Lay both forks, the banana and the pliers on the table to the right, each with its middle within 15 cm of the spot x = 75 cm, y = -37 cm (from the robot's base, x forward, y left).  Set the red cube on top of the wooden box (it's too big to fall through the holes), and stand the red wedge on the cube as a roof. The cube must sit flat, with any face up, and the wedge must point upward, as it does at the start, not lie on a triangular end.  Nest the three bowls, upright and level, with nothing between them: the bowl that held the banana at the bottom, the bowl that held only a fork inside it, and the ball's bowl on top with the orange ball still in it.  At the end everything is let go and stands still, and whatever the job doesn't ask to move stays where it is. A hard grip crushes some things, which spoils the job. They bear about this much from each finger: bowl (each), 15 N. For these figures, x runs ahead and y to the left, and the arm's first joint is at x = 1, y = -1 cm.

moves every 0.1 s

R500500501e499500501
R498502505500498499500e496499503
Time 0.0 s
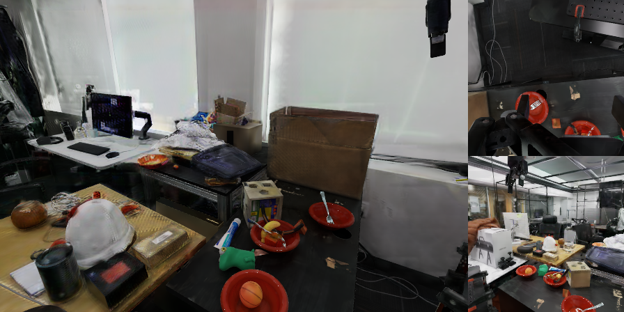C520 R606490380535594501441523422088e663426290

R497504511499495498500e491498507
R494507520498491497500e485497512
R492510530498487496500e478496517
R490512539497483495500e471495523
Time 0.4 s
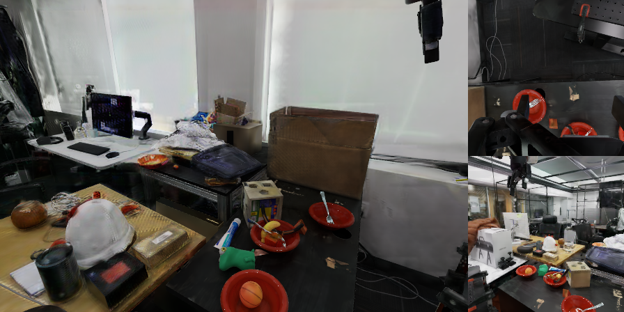C520 R605493383536593502446522419088e661425292

R488515547496480494500e466495530
R486519553494477493500e462496537
R484524558492475492500e460498544
R483529563491472492500e458501551
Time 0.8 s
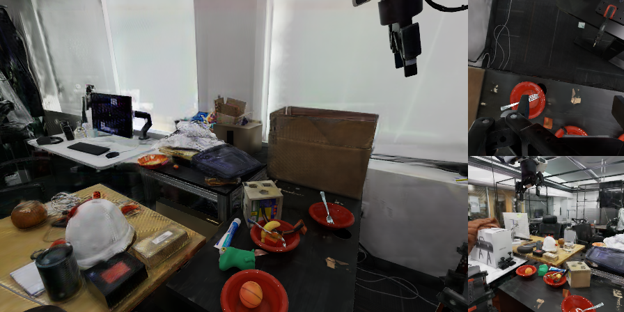C520 R602500397541591506470520407088e651424301

R482536567489470493500e459505557
R483542570487468493500e461509562
R484548571485466494500e463514566
R484555572484464495500e466519569
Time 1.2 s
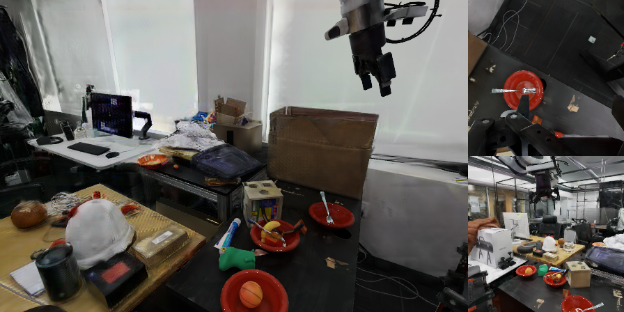C520 R598514415544589509502509400088e641426317

R486561572483463496500e471524572
R487567571482463498500e477530575
R488572569481462500500e484535577
R488577566481462503500e490540576
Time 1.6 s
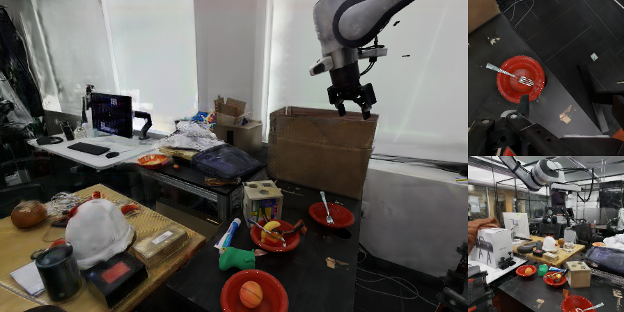C520 R597536433543590509539490409088e635434336

R489580562481462505500e496545575
R490581557481463506500e502549572
R491581553482463508500e507553568
R492580549484465510500e512556564
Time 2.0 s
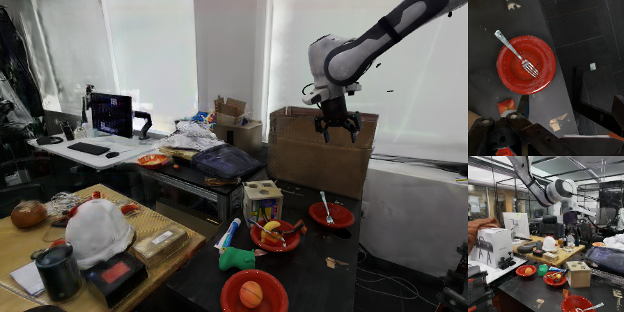C520 R596561447535593506570478433088e636446355

R492579545486466512500e516557558
R494576541487468513500e520558552
R494572538489469513500e522558547
R495566534491472514500e523558541
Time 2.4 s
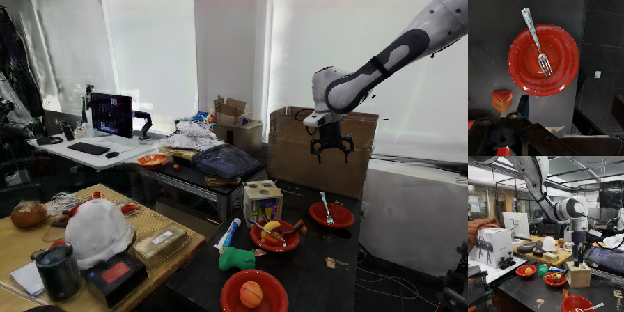C520 R597584456523597502590479462088e641461369

R495561531493474514500e524556535
R495555528495477514500e523553529
R496549526496479514500e522549524
R496542523498482513500e520545519
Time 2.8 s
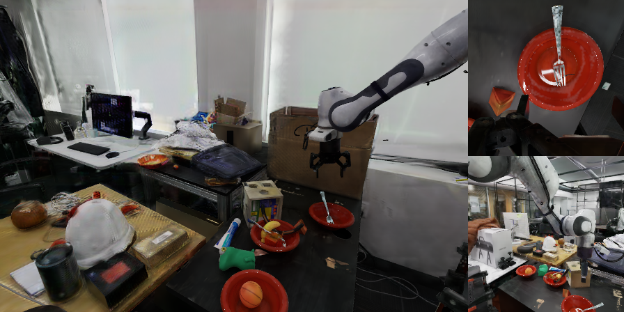C520 R597601461511599500598489484088e648474378

R496535521499484511500e518540515
R496528518500487509500e515534512
R496521516500490508500e511528509
R495513514500493506500e507520506
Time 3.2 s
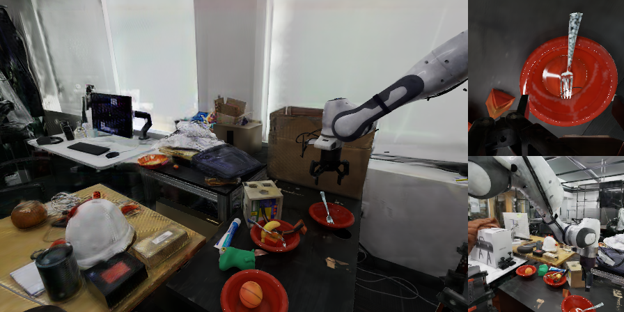C520 R598610464503600499600497496088e652482381

R495506512501495504500e503514504
R495501510501497503500
R495499508501498502500
R496499507
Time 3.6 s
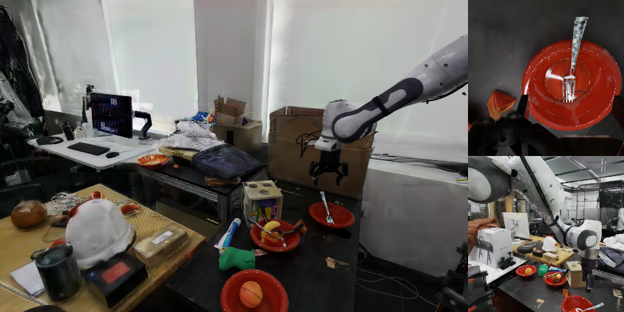C520 R597611465501600499600499498088e653484381

R497500507
R498500506
R499501504
R500501502
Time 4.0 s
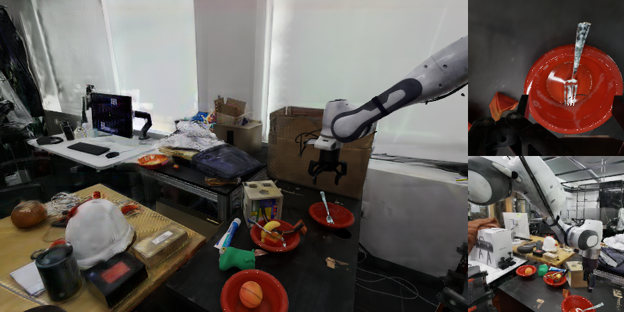C520 R597611467500600500600500499088e653485382

hold
hold
hold
hold
hold
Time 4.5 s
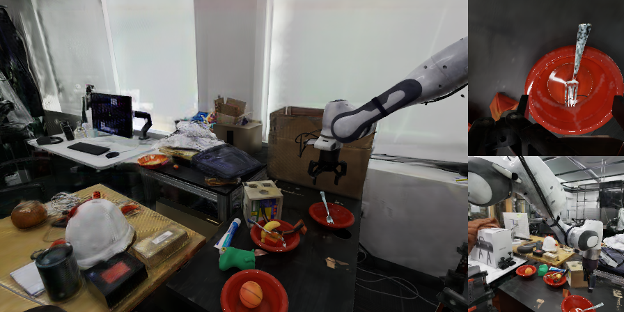C520 R597611467499600500600501499088e653486382

R504509510500500499487
R508518521500500499487
R508519521500500499489
R510526525500500499485
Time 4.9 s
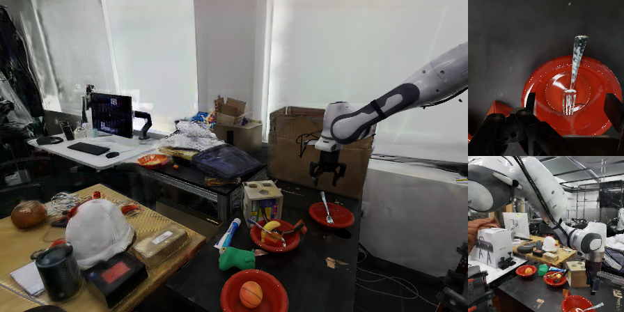C520 R599614471498600500600502499074e653491383

R511531527500499498486
R511532530500499498475
R510531529499499498485
R508527526499499498487
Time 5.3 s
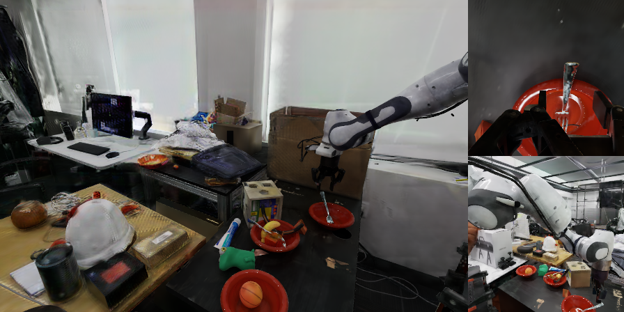C520 R602621477498600500600502500054e651500384

R504524518499500498494
R500521511
R497517505
R497514502
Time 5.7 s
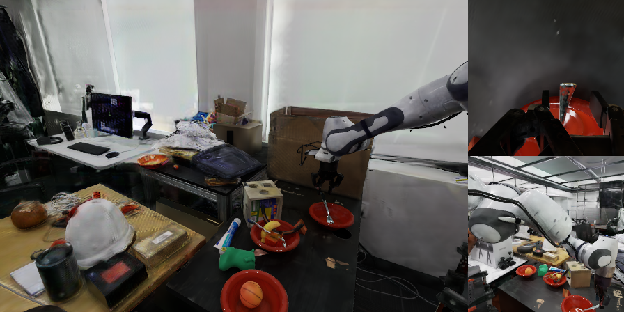C520 R604629481498600500600502500047e648510384

R497509501
R499507501
R499507500
R499507499
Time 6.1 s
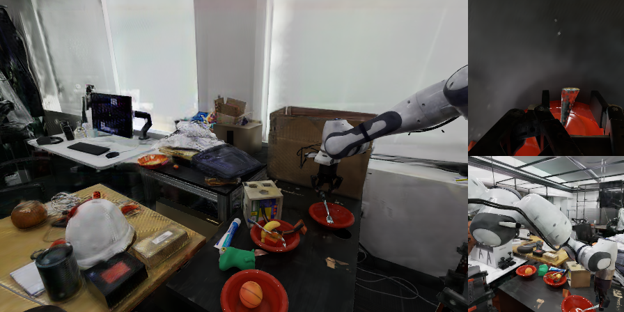C520 R604631481498600500600502500047e647512384

R499508499
R498505500
R498503501
R498501502e497505499
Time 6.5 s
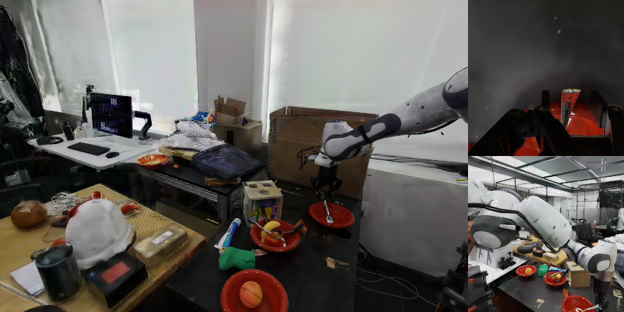C520 R604633480499600499600501500047e647514384

R498499502
R498499501
R498499500
hold
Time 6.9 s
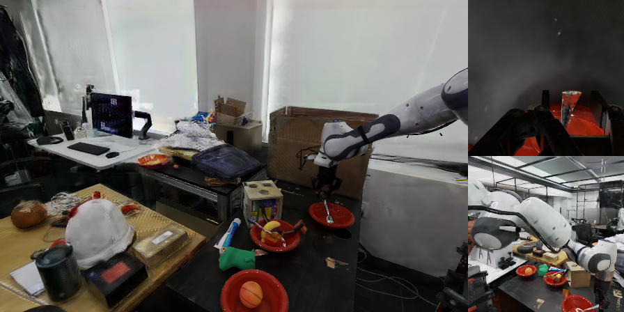C520 R604633481499600500600501501047e646515384

hold
hold
hold
hold
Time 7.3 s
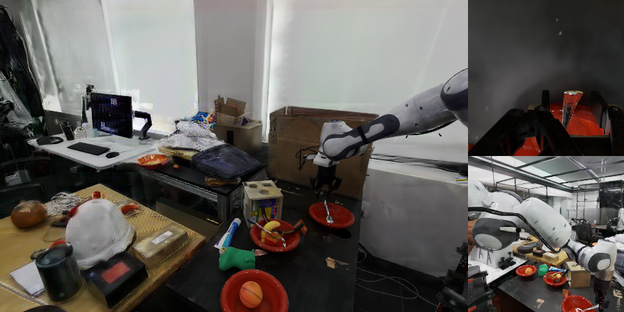C520 R603633481500600499600500501047e646515383

hold
hold
R500500499500500500460
R500500499500500500460
R500500499500500500460
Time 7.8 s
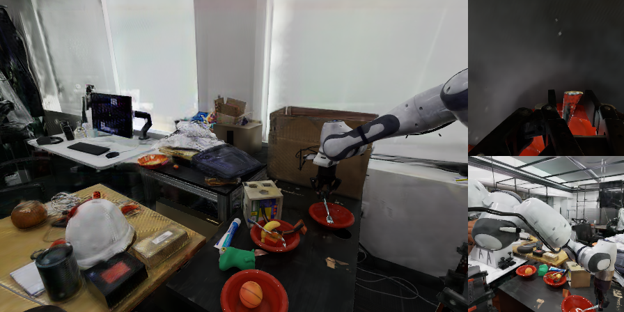C520 R603633481500600499600500501031e646515383

R500500499500500500464
R500500499500500500474
R500500499500500500482
R500500499500500500484
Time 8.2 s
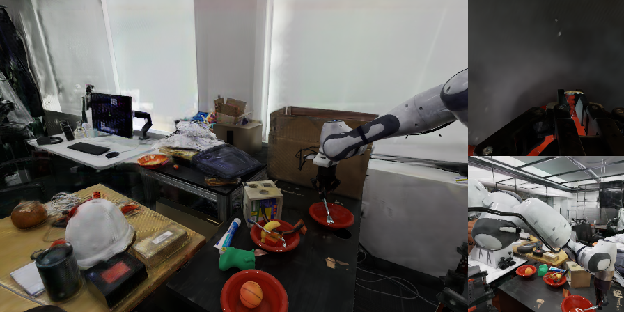C520 R603633481500600499600500500016e646515383

R500500499500500500484
R500500499500500500484
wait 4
R500491499
R500482499
R500466499
R502452499
R504448498
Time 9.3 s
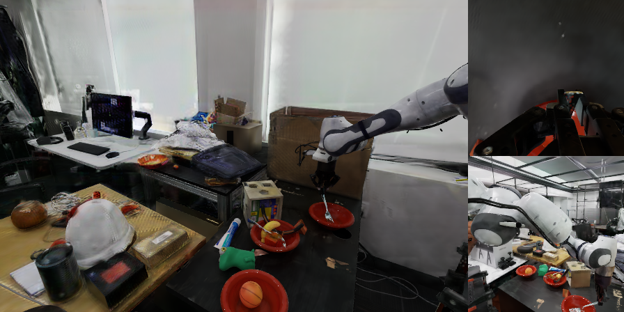C520 R602627482499600501600501500015e647511384

R506449495
R507465493
R506479491
R505491491
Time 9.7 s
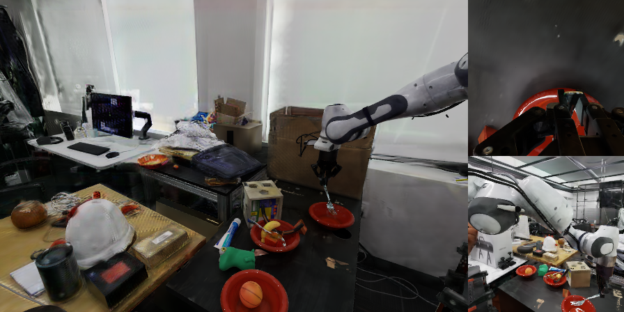C520 R602617483500600501600500500015e650503384

R504496492
R504497493
R504495496
R504494497
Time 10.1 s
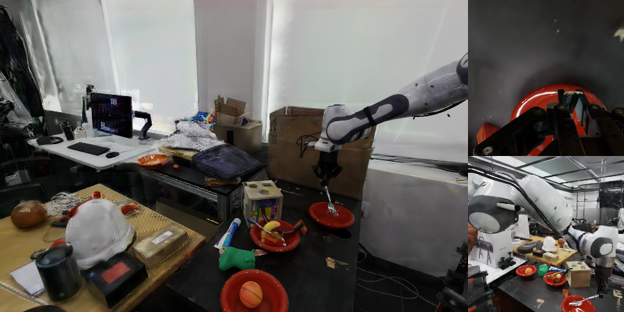C520 R603617481500600500600500500015e650502384

R503494498
R501496499
R500498499
hold
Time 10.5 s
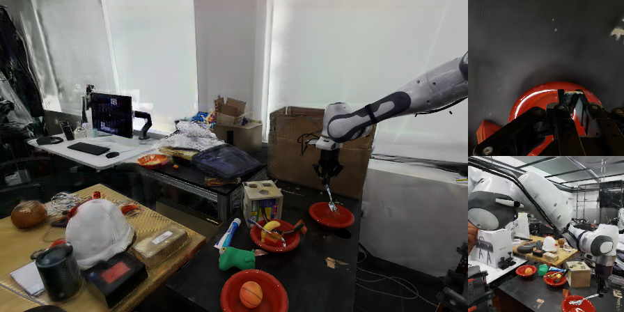C520 R603615481500600500600500500015e651500384

R499502499
R500502500
hold
hold
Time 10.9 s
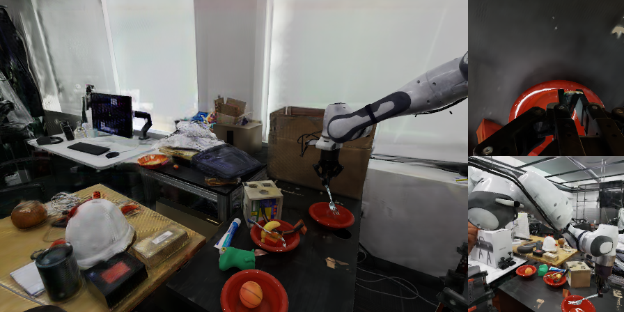C520 R603616480500600499600500500015e651500384

hold
R499500502
R499500502
R499500502
R500501502500504501490
R501502502500509502490
R503503503500516504490
R505503504500521505490
